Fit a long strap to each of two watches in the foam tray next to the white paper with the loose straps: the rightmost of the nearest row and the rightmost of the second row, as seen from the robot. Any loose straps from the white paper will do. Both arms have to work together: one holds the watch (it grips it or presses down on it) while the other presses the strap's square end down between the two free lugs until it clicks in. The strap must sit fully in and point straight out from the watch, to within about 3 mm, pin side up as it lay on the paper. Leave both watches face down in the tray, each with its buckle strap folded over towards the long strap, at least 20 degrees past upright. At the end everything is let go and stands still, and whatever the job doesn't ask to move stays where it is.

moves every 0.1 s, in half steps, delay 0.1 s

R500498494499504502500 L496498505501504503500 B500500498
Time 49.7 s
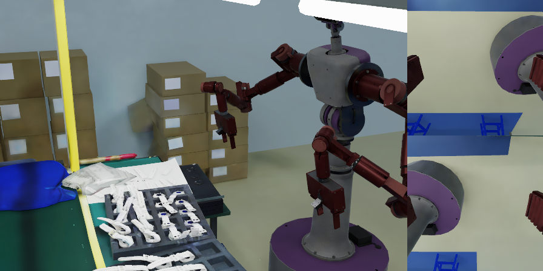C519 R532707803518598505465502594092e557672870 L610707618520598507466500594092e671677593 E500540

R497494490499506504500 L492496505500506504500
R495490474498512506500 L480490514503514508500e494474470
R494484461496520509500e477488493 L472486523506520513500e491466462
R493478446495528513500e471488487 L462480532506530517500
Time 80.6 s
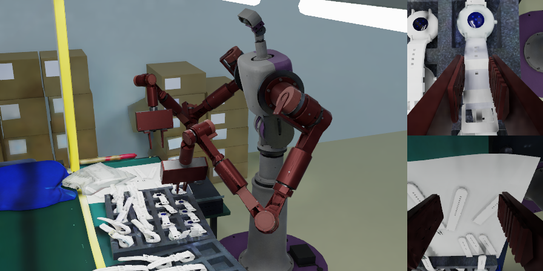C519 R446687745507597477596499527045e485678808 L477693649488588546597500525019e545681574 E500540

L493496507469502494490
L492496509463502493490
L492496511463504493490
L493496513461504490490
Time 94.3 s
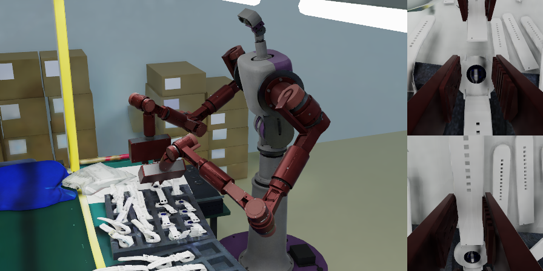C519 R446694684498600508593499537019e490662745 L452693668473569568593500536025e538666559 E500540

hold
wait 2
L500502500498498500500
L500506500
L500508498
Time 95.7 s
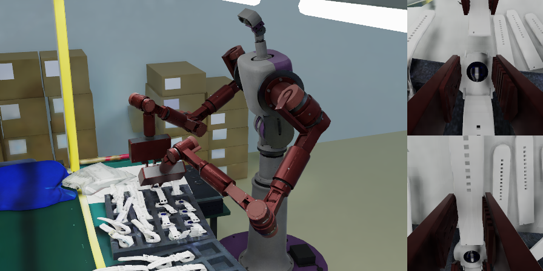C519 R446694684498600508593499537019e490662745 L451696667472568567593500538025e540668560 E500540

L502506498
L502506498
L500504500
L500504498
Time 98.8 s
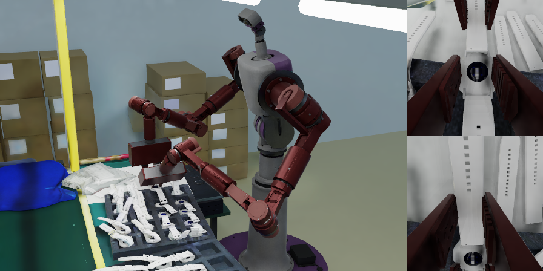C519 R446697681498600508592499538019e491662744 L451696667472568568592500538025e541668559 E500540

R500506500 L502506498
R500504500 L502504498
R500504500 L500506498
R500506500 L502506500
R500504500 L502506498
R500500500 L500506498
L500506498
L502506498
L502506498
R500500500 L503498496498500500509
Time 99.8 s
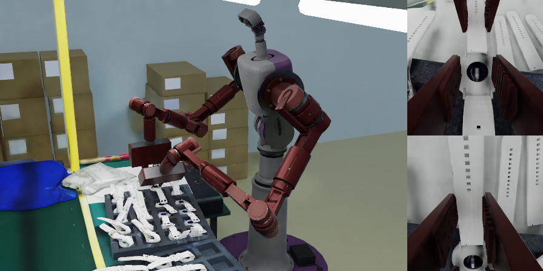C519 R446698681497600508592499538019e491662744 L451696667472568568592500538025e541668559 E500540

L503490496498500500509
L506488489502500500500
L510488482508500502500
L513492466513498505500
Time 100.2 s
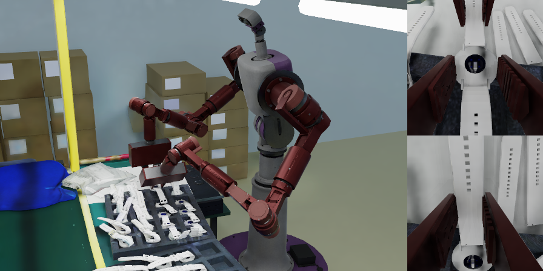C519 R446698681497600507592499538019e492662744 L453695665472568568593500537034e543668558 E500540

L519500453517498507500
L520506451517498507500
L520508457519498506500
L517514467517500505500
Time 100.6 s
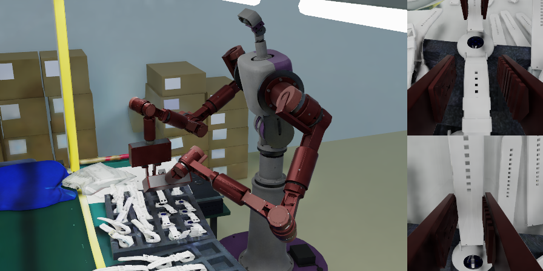C519 R446698682497600507592500538019e492662744 L456694657468557576593501538034e556669552 E500540

L513518474514500503500
L509520487512498502500
L503522496508498502500e526520515
L502516498
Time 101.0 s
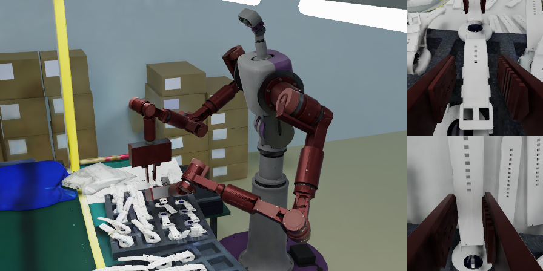C519 R446698682497600508592499538019e492662744 L458697652466548581592501538034e565671551 E500540

L502510500504500501500
R500500500500500500516 L502506500502500500466
R500500500500500500516 L502504502500500498466
R500500500500500500507 L502504502500500498483
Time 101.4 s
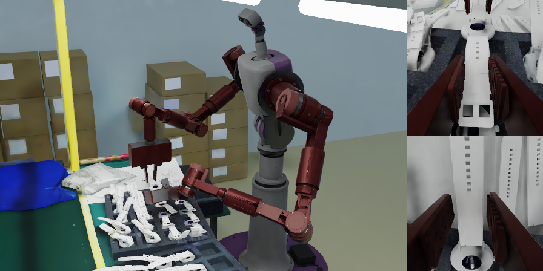C519 R445698682497600508593500538030e492662744 L457698651464545582592502539019e567673553 E500540

L502502500500500500483
L502504500500500500483
L502504500
R500492502 L504502501498500498490
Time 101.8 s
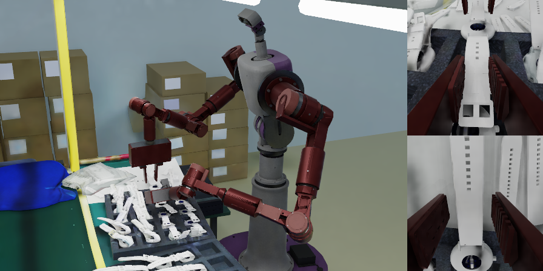C519 R445698682497600508593500538034e491662744 L457698651464545582592502539019e567673553 E500540

R499482504 L502502500496500497490
R493468517498500500512 L502498500491500496490
R488456530494502497512 L502494498489500494490
R488462542493504497500 L501492496485500493490
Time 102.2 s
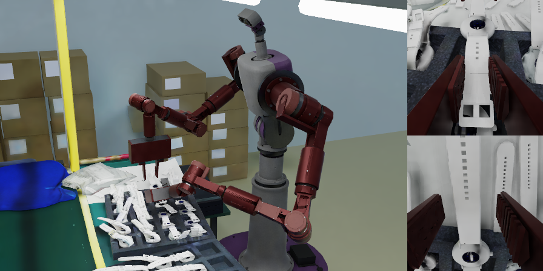C519 R445694684498600507593499538044e490662745 L458698651465549580592501539019e565671552 E500540

R488472551492502498500 L499488496481500492490
R494482572489504496500 L500486490477502493490
R500488592487506495500 L501486486475502491490
R504496607485506495500 L501486486473500491490
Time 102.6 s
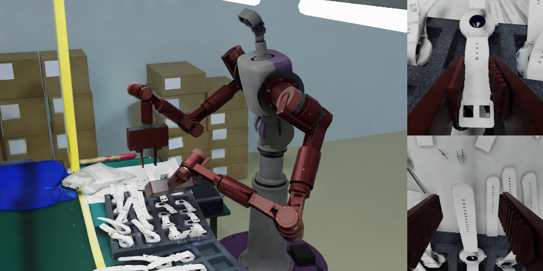C519 R443687697500600499593500536046e487666754 L459696650470562572592500539019e558667550 E500540

R506502615485506495500 L499486484471500490490
R509504620485508493500e507548591 L499488484471500490490
R509506620485508493500e482536635 L499490485473500491490
R507506609487506495500 L498492487479500492490e452490515
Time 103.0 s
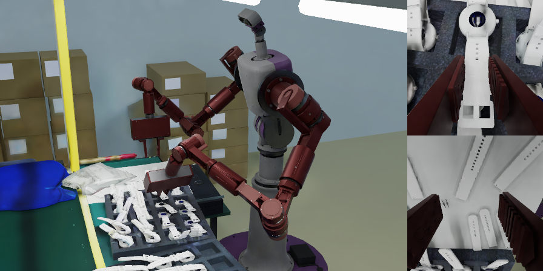C519 R444686721505599487595500531046e488676772 L459694646476578557592500539019e547662549 E500540

R504506603489504496500 L498494489483500495490e460494517
R505504580491504496500 L497496495489500496490
R504504562493504497500 L498496498492500498490
R504502542494504499500
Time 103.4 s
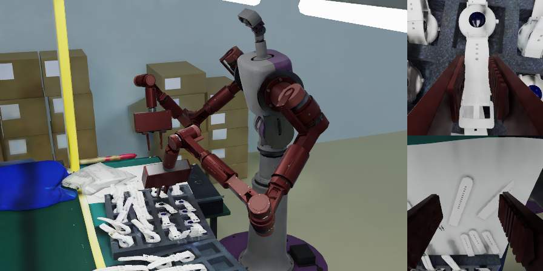C519 R446687741507597478596499528046e487680794 L459693645480585548593500538019e539659552 E500540

R503502525
R502502511e495496527
Re492494521
hold
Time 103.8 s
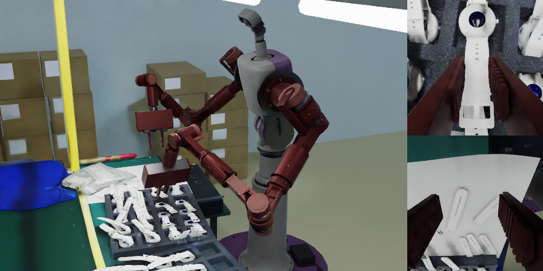C519 R446687745507597476596499527046e488681801 L459693645480586547592501538018e538659552 E500540

hold
hold
L500502500496500497490
L498500500493502497490
L495498503484504497490
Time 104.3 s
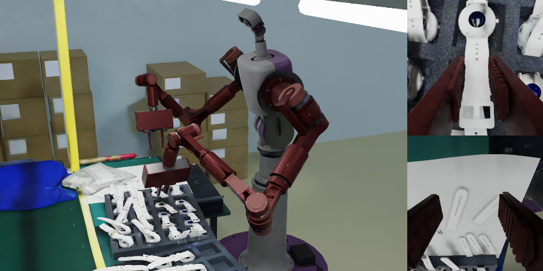C519 R446687745507597476596500527046e488681801 L459693645481587546593501538018e536658553 E500540

L495498503477506494490
L493496507469508492490
L491496506465508491490
L492496509463510489490
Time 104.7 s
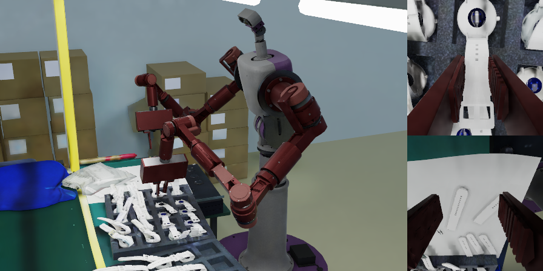C519 R446687745507597476596500527046e488681801 L458693645487595529594502533018e524653559 E500540

L492496511462510488490
L491496513462508488490
L493498513462508486490
L493498515462508486490e435468593
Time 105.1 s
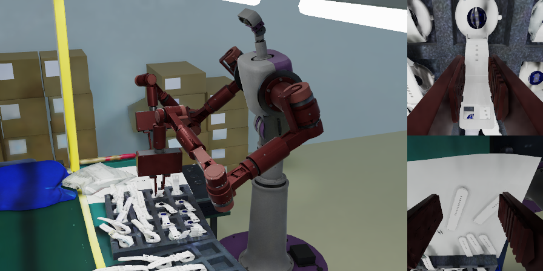C519 R446687745507597476596500527046e487681801 L457693647497600502596502527018e507644573 E500540

L493498517462506488490e445470595
L496498520459502490490
L496496520461500492490
L495498517461502490490
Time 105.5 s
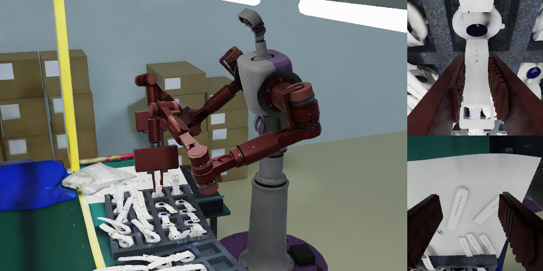C519 R446687745507597476596500527046e487681801 L456694650506596473597501524018e495637593 E500540

L495498515461500490490
L497500518463500493490
L498500520465502493490
L499500516469502494490e491466588
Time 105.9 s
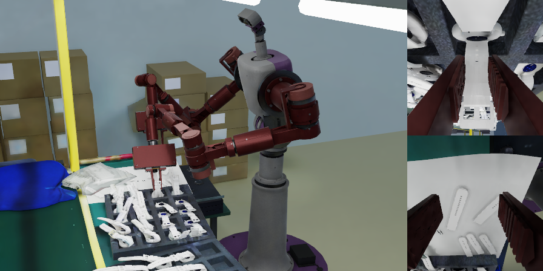C519 R446687745507597476596500527046e487681801 L455694653512584447597501523018e490632614 E500540

L498502512473500495490e497466579
L496498509480500496490
L499500506482498497490
L499500506488500498490
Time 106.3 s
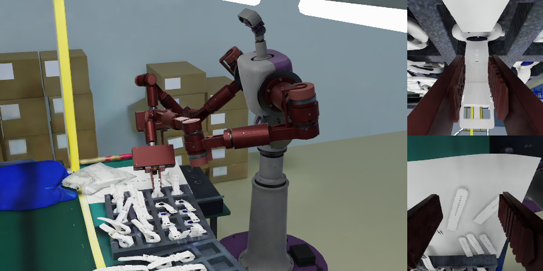C519 R446687745507597476596500527046e488681801 L454694655515573433597501522018e490627630 E500540

L501500504494500499490e500484522
Le498484510
hold
hold
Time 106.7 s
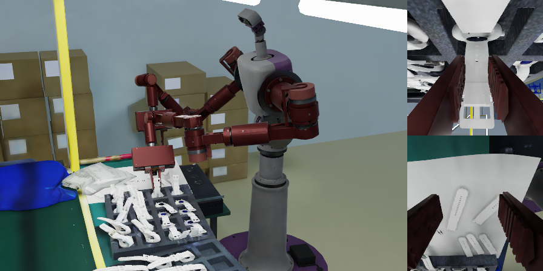C519 R446687745507597476596500527046e488681801 L454694656515570430597501523018e490626634 E500540

hold
L500498500498500500522
L500498500498500500522
L500498498500500500511
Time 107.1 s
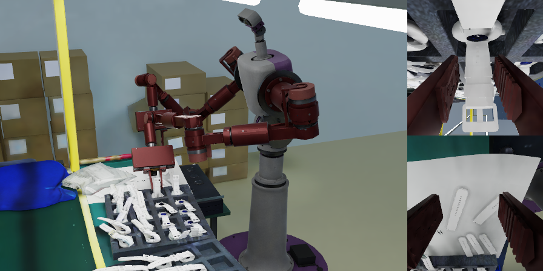C519 R446687745507597476596500527046e488681801 L454694656516570430597501523034e490626634 E500540

hold
hold
hold
L500496498504500501500
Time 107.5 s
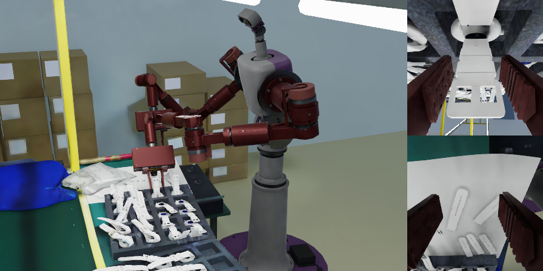C519 R446687745507597476596500527046e488681801 L454695656516570430597501522039e490626634 E500540

L501492496508500502500
L502482490517500505500
L503474486525500507500
L501468484537500509500e486464383
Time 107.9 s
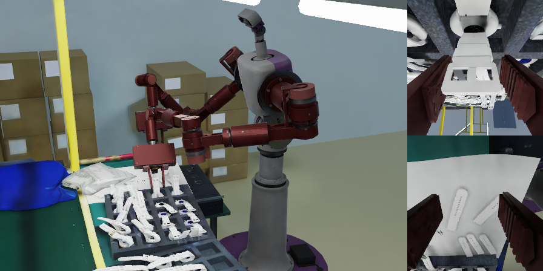C519 R446687745507597476596500527046e488681801 L455692655514576437597501522039e489624624 E500540

L503466486544500513500e496468365
L503468486546498513540
L508474491549500511540
L511478496551498512530
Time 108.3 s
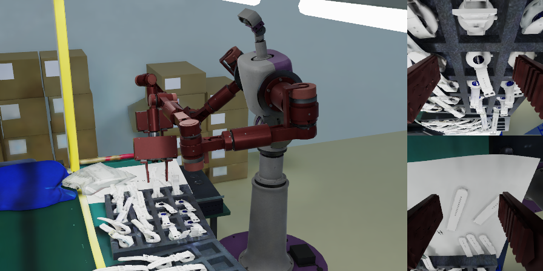C519 R446687745507597476596500527046e488681801 L456685653506594465597502523071e489620598 E500540

L513482498551498512513
L515482499551498512500
L513484496549498511500
L513486498547498511500
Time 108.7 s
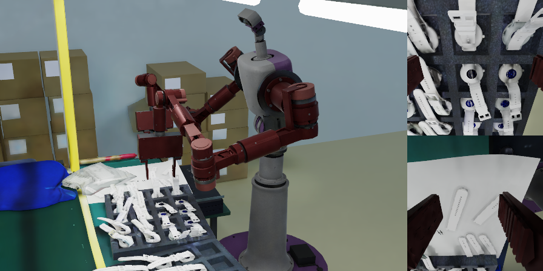C519 R446687745507597476596500527046e488681801 L458681654497600503597502524092e499628574 E500540

L514488501543498510500e575566427
L511490498535498507500e567560446
L511492498531498506500
L511494498526498505500
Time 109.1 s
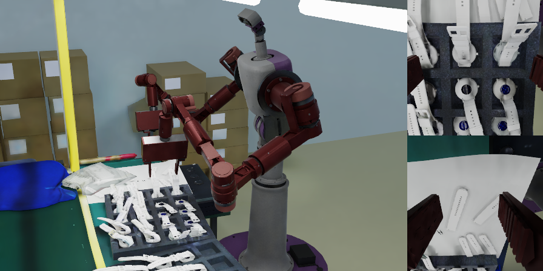C519 R446687745507597476596500527046e488681801 L461677654490594533597501526092e513639559 E500540

L508496500520500504500
L504498499512500502500
L504500499506498501500
hold
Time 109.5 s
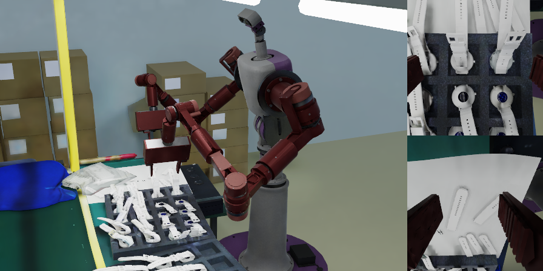C519 R446687745507597476596500527046e488681801 L462676654487589545596500527092e521644554 E500540

Le504510503
Le501510504
hold
hold
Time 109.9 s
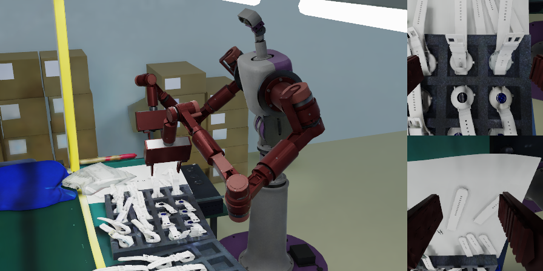C519 R446687745507597476596500527046e488681801 L462676654487588545596500527092e522645553 E500540

hold
hold
hold
hold
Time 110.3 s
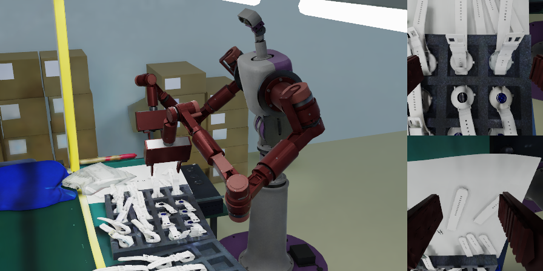C519 R446687745507597476596500527046e488681801 L462676654487588545596500527092e523645553 E500540

hold
hold
hold
hold
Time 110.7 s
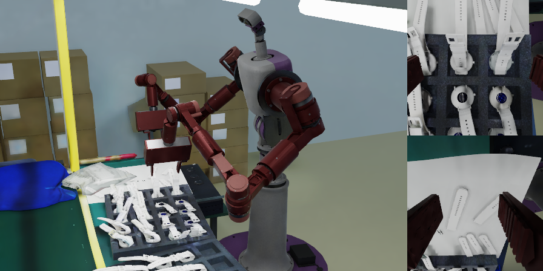C519 R446687745507597476596500527046e488681801 L462676654487588545596500527092e523645553 E500540

hold
hold
hold
hold
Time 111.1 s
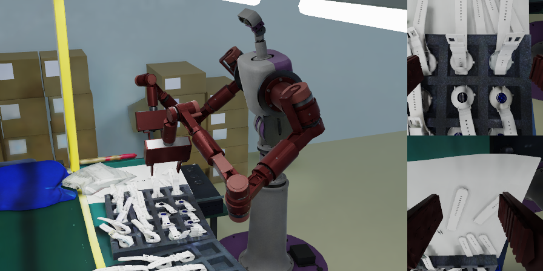C519 R446687745507597476596500527046e488681801 L462676654487588545596500527092e523645554 E500540

done
